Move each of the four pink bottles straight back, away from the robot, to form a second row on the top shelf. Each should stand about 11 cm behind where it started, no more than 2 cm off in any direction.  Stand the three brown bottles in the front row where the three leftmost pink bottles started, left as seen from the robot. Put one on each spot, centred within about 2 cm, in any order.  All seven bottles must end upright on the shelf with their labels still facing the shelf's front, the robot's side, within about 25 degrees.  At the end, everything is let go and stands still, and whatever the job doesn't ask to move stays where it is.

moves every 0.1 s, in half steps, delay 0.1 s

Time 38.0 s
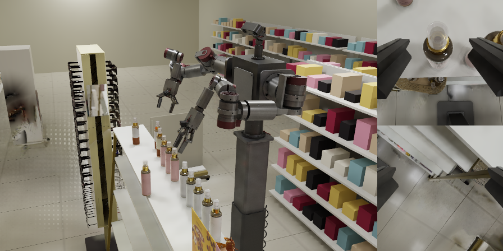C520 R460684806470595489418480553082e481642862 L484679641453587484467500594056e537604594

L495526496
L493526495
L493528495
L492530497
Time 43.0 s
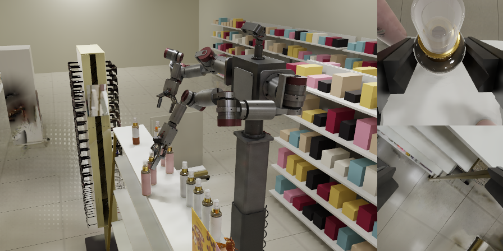C520 R460684806470595489418480553082e481642862 L454693630454587481461500592041e535604600

L500502500500500500518
L501500498
L506490502
L511480504
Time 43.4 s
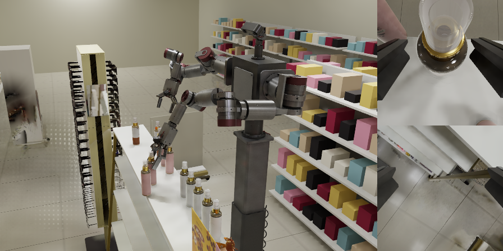C520 R460684806470595489418480553082e481642862 L455693631454587481461500592059e535603599

L513474505
L511472504
L511474504
L513474505
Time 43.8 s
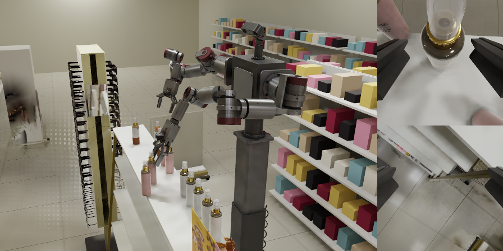C520 R460684806470595489418480553082e481642862 L458687632454587481461500592059e535601598

L513474505
L508484503
L502496501
hold
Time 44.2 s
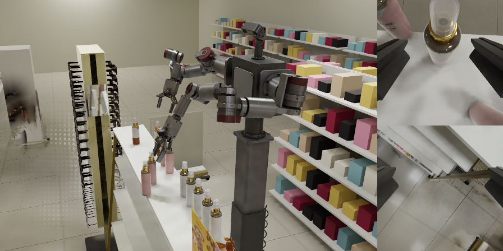C520 R460684806470595489418480553082e481642862 L459685632454587481461500592059e536598599

hold
L503492516e499492510
L514472556503504503500e496470528
L534450601504508508500e496442547
L553440621500510511500e502420566
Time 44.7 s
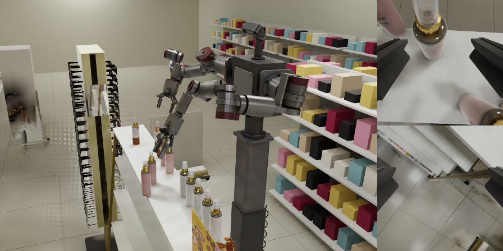C520 R460684806470595489418480553082e481642862 L465678646451586484462496592059e536590606

L570440614496512511500e510408580
L580450586492510512500e520408581
L575462552487506512500e526418577
L559472525488502511500e528436565
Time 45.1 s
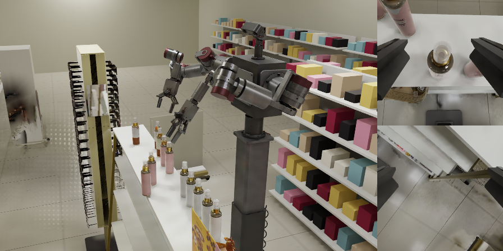C520 R460684806470595489418480553082e481642862 L479670661445581482466497594059e538577617

L535484508492502506500e520460539
L512492502e509484516
hold
hold
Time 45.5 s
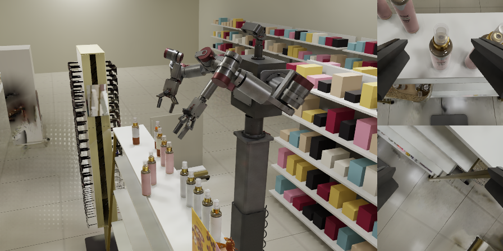C520 R460684806470595489418480553082e481642862 L483668662443579480467500594059e541571623

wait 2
L494512498500500500507
L491522497500500500507
L491524497499500502505
L491528497
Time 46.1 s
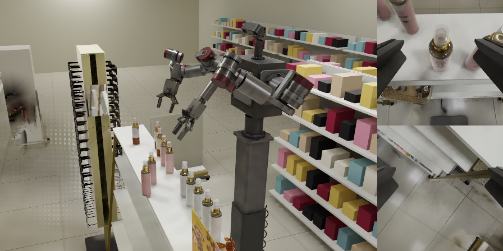C520 R460684806470595489418480553082e481642862 L481671661441578479466500594065e540573624

L491528497
L491528495
L491528495
L492520497
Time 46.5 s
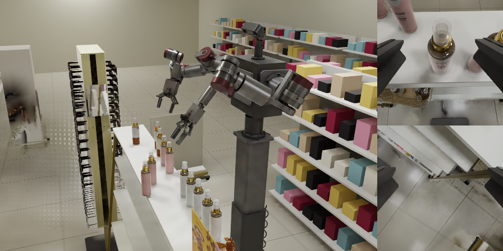C520 R460684806470595489418480553082e481642862 L479676660441578479467500594066e538576624

L492520497
L491524497
L491528497
L491528497
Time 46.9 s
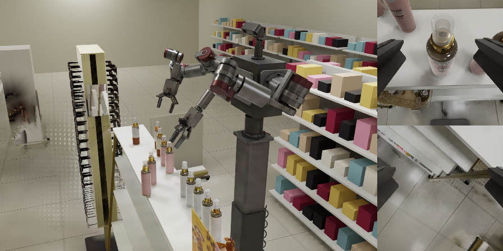C520 R460684806470595489418480553082e481642862 L477682660441578479467500594066e537579624

L491528497
L492520497
L494520498
L492520497
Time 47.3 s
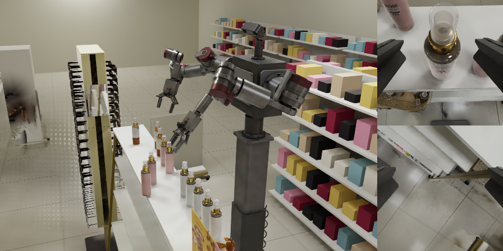C520 R460684806470595489418480553082e481642862 L475686659441578479467500594066e536583625

L492520497
L494520498
L495518496
L494516498
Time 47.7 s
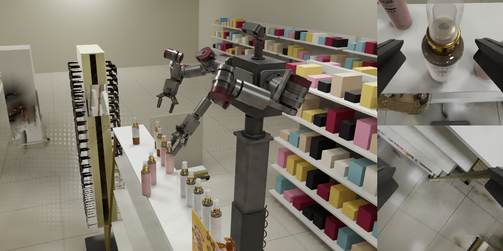C520 R460684806470595489418480553082e481642862 L474689659442578479467500594066e535585625

L494514498
L496512499
L496512499
L498508499
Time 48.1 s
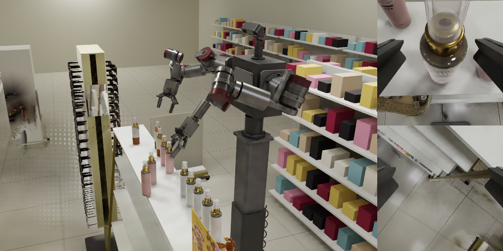C520 R460684806470595489418480553082e481642862 L473692658442578479467500594066e534587625

L500504500500498500460
L498500499500498500460
L500500500500500500460
L500500500500500500460
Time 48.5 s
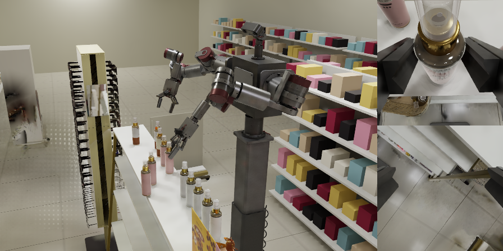C520 R460684806470595489418480553082e481642862 L473692658442578479466500594041e534587625

L500500500500500500461
L500500500500500500461
L500488500
L500476500
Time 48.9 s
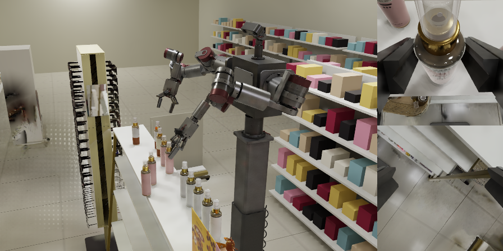C520 R460684806470595489418480553082e481642862 L473692658442579479466500594040e534587625

L500472500
L498480499
L498492499
hold
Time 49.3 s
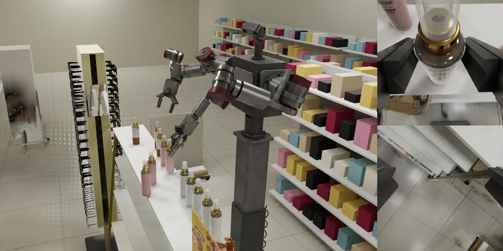C520 R460684806470595489418480553082e481642862 L473689658442579479466500594040e535585625

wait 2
L489502496e501498498
L460508486499504497490e501494498
L429510473499506496490e501490496
L406500465503506499490e502488494
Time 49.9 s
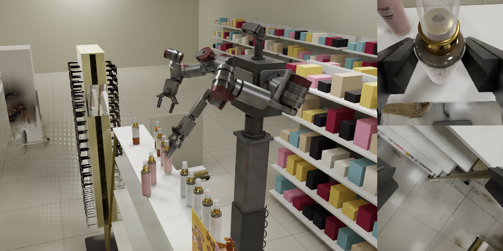C520 R460684806470595489418480553082e481642862 L466691656443580480470502595040e535584624

L407490469503508503490e501488496
L430484475502504505490e501492498
L470492489e500498500
L494498498
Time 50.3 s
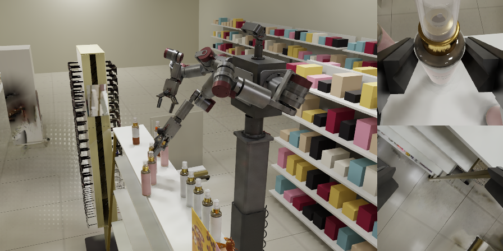C520 R460684806470595489418480553082e481642862 L452689651441579483473500596040e535582624

hold
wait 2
L491508497
L484518492
L484522492
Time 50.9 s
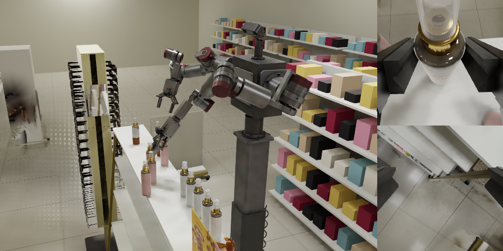C520 R460684806470595489418480553082e481642862 L449689650440579483473500596040e535583624

L487520493
L492514497
L498512499
L500508500498500499521
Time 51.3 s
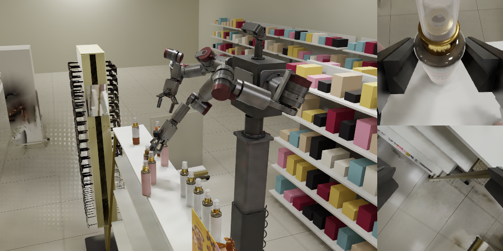C520 R460684806470595489418480553082e481642862 L448692649441579483473500596040e534586624

L500502500498500499521
L501502503500500500518
L500500500
L508492503
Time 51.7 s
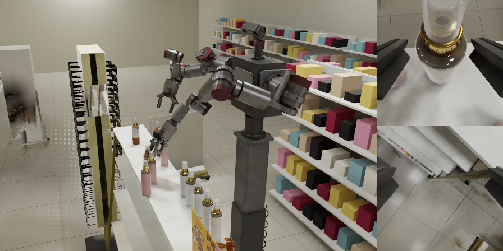C520 R460684806470595489418480553082e481642862 L448693650441579483473500596059e534585624

L518484504
L521480505
L517476506
L517476506
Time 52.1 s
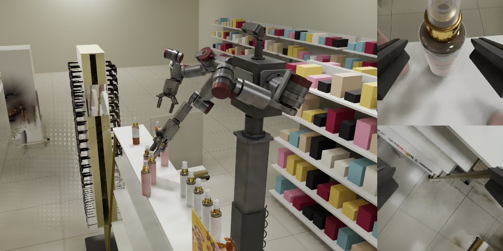C520 R460684806470595489418480553082e481642862 L452689651441579483473501596059e535582624

L517478506
L517478506
L509486503
L502496501
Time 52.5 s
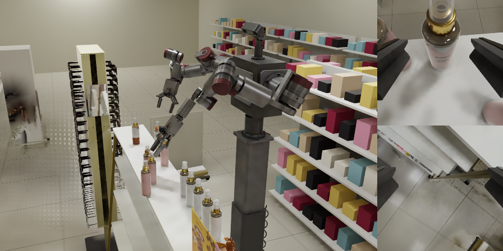C520 R460684806470595489418480553082e481642862 L455686651441579483473501596059e536579623

hold
hold
L511482510e504488499
L539442533503498499500e519460500
L571400551e534432499
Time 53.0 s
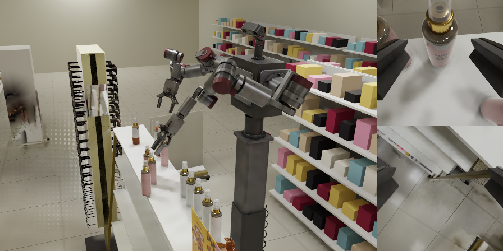C520 R460684806470595489418480553082e481642862 L461678655442580483471500596059e540573623

L592382552e546420497
L590392538499504502500e546428497
L565426521497506503500e536450496
L525468507e515478499
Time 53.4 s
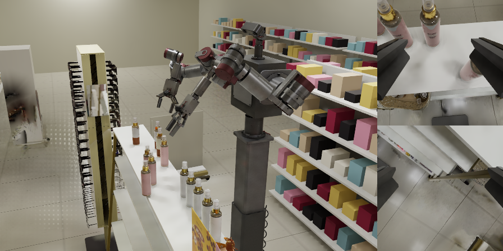C520 R460684806470595489418480553082e481642862 L476660663441579484474500597059e545564623

L503490503
hold
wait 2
L499508508e490512503
L494530530498506499500e468546512
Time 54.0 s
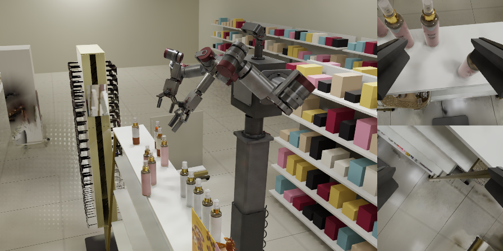C520 R460684806470595489418480553082e481642862 L476661664440578484475501597059e544567625

L493558557496510499500e447588524
L499580574498508499500e441622534
L509586575501506498500e449632535
L516576563504502495500e467618528
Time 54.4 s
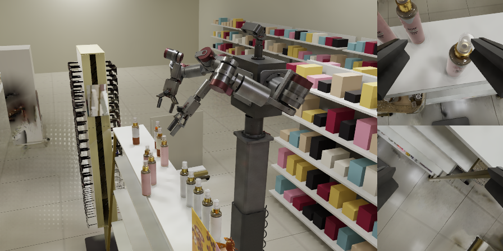C520 R460684806470595489418480553082e481642862 L475674677439578486479501598059e537583629

L516552538e483578517
L511526517e493536508
L504510506
hold
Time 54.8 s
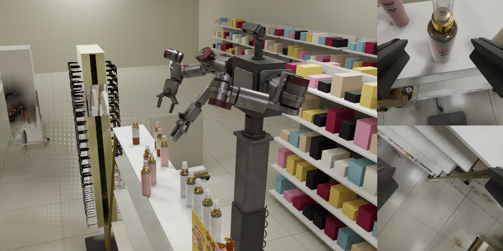C520 R460684806470595489418480553082e481642862 L477679681441579487479501598059e534594631

hold
hold
L492508499500500500507
L484518498502500501507
L482522498502500501505
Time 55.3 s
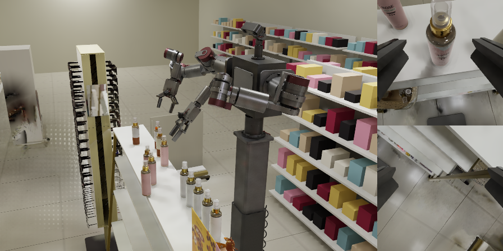C520 R460684806470595489418480553082e481642862 L475681681440579488479500598065e533595631

L484524497
L486522497
L484522497
L482522496
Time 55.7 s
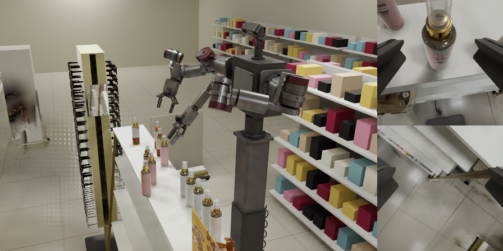C520 R460684806470595489418480553082e481642862 L471685681440579488479500598065e533598631

L484522497
L484520497
L488518498
L489518496
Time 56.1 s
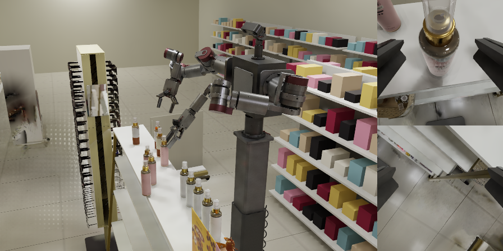C520 R460684806470595489418480553082e481642862 L468689680440579488479500598065e533601631

L490516499
L490514499
L491512497
L492510497
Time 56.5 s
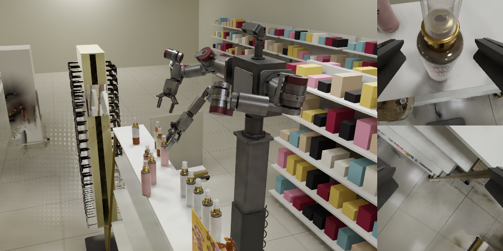C520 R460684806470595489418480553082e481642862 L466691680440579488479500598065e533602631

L496508501
L498504499500500500460
L500502500500500500460
L500500500500500500460
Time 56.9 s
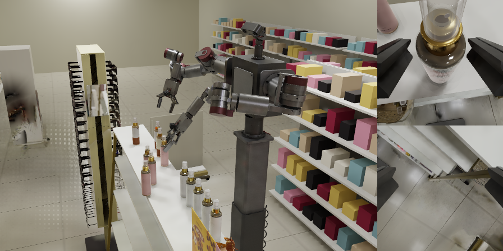C520 R460684806470595489418480553082e481642862 L465692679440579487479500598041e533603631

L500500500500500500460
L500500500500500500460
L500500500500500500461
L494490498
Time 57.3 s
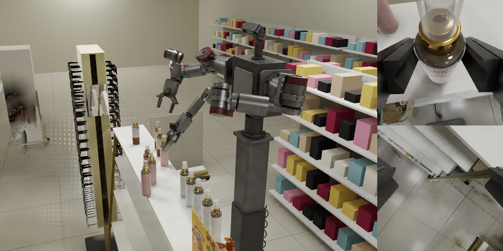C520 R460684806470595489418480553082e481642862 L465692679440579487479500598040e533603631

L489480496
L485476495
L485476495
L492486497
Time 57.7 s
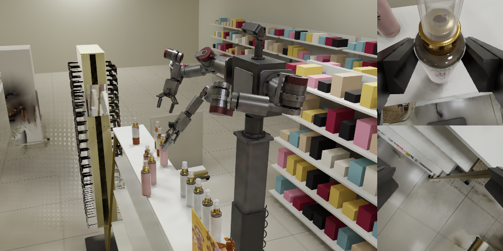C520 R460684806470595489418480553082e481642862 L464689678440579487479500598040e533602631

L498496499
hold
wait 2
L488502498e500502500
L462506489e500508500
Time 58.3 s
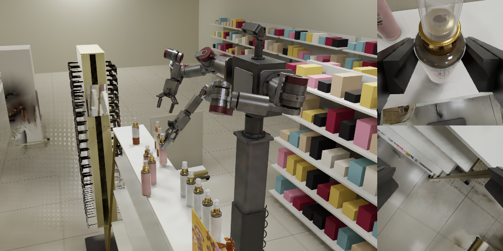C520 R460684806470595489418480553082e481642862 L462689678440579488479500598040e533602631

L433510479499502497490e499514502
L417508471e499516502
L422506468502500501490e499516502
L449502478e500512500
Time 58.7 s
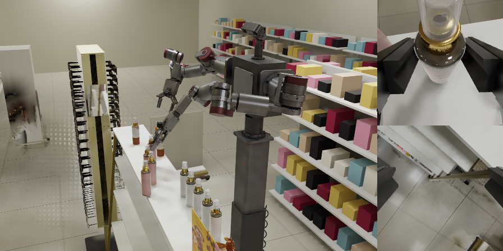C520 R460684806470595489418480553082e481642862 L445689673440579488481500598040e533604631

L478500490e500506500
hold
hold
hold
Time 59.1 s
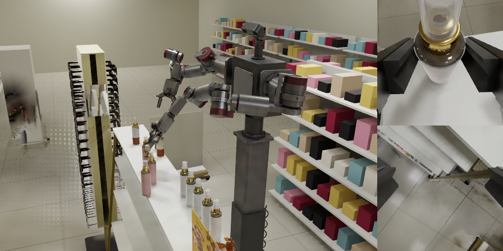C520 R460684806470595489418480553082e481642862 L444689671440579488481500598040e533605631

hold
L491508497
L481514493
L480516491499498502490
L491514497
L498512499
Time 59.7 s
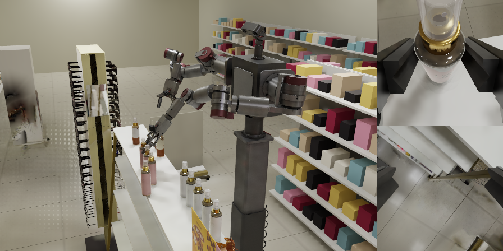C520 R460684806470595489418480553082e481642862 L440692670440579488480500598040e533607632

L500506500500500500517
L500504500500500500517
L500502500500500500515
hold
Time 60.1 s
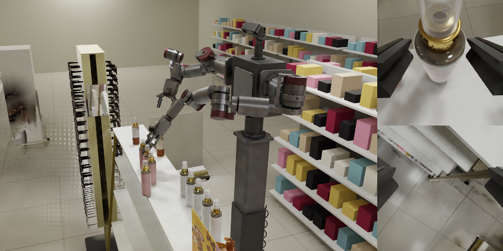C520 R460684806470595489418480553082e481642862 L440693670439579488481500598055e533608633

L506488500
L512478502
L514476503
L512472502
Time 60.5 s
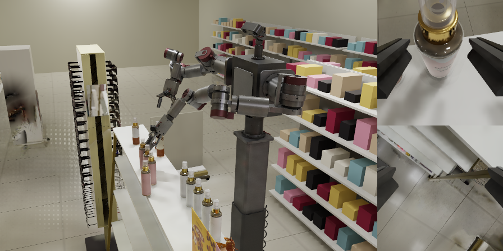C520 R460684806470595489418480553082e481642862 L443691671440579488481500598055e533606632

L512474502
L512474502
L513474500
L513472500
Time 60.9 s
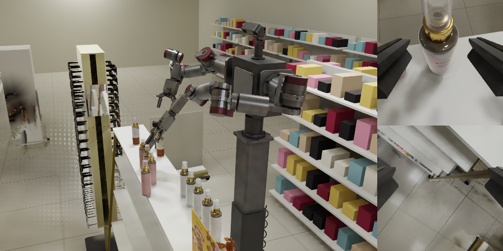C520 R460684806470595489418480553082e481642862 L446686671440579488481501598055e533602630

L512472502
L512472502
L506484500
L500496500
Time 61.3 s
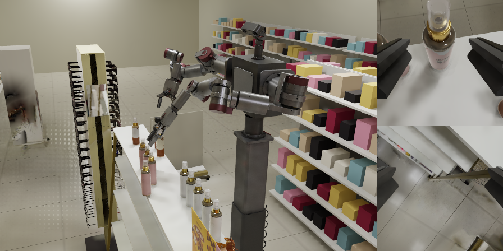C520 R460684806470595489418480553082e481642862 L448681672440579488481501598055e533599629

hold
hold
L512492521501508496500e501488496
L545470571501530490500e506460500
L584444623502550484500e513432505
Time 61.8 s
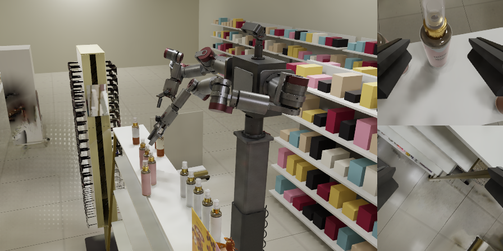C520 R460684806470595489418480553082e481642862 L455678681443582496496501600055e534593629

L610430639502560484500e519420511
L619434627501558485500e525424509
L584454581498540493500e519446507
L535478534501516498500e509476503
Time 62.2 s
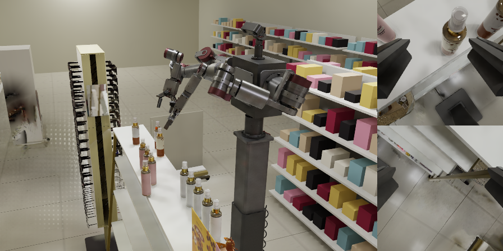C520 R460684806470595489418480553082e481642862 L474666703452587515530500595056e537582630

L506494506
hold
hold
hold
L494510500500500500511
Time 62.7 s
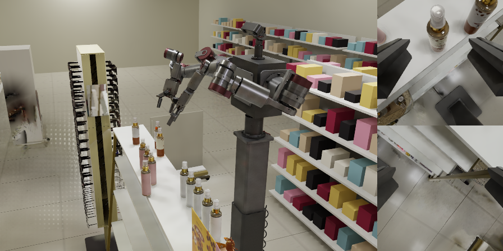C520 R460684806470595489418480553082e481642862 L474666704453587516531500595056e537581631

L489520502500500500511
L486526504500500500507
L486526504
L490518503
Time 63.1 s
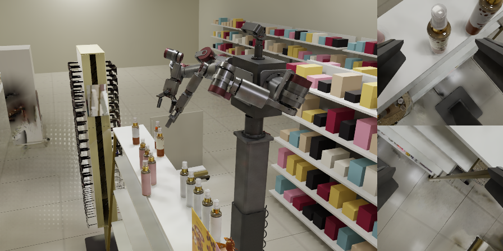C520 R460684806470595489418480553082e481642862 L471671704453587516531500595066e536583632

L490518503
L489522502
L489526502
L486526504
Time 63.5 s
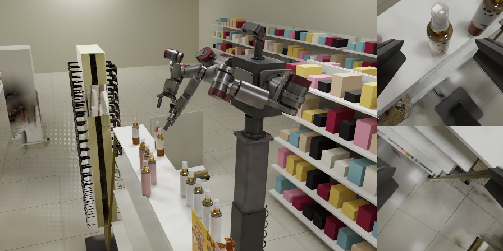C520 R460684806470595489418480553082e481642862 L469675705453587516531500595066e536586633

L490518503
L492518504
L488522504
L488528504
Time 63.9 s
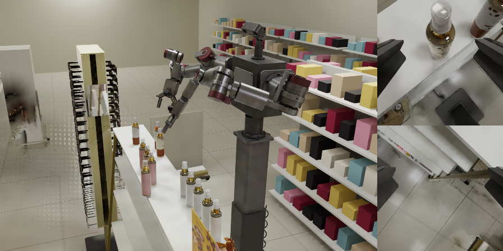C520 R460684806470595489418480553082e481642862 L467678705453587516531500595066e535589635

L488526504
L487526506
L487528506
L492520504
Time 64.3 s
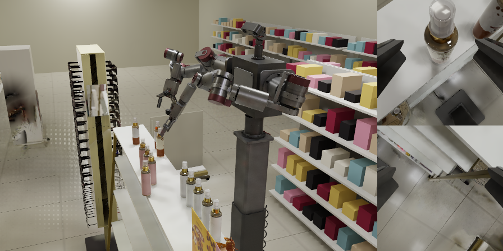C520 R460684806470595489418480553082e481642862 L464684706453587516531500595066e535593637

L492520504
L488522504
L487526506
L488524504
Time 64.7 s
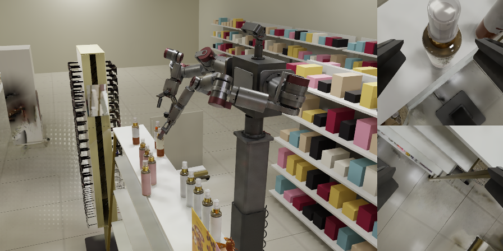C520 R460684806470595489418480553082e481642862 L461688707452587516531500595066e535597639

L492524506
L492520504
L492518504
L492514504
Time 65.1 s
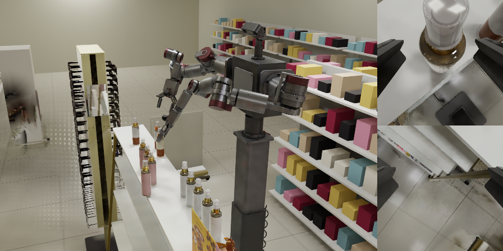C520 R460684806470595489418480553082e481642862 L459691708452587516531500595066e535600641

L497510503500500500460
L502504501500498500460
L502500501500500500460
L500500500500500500460
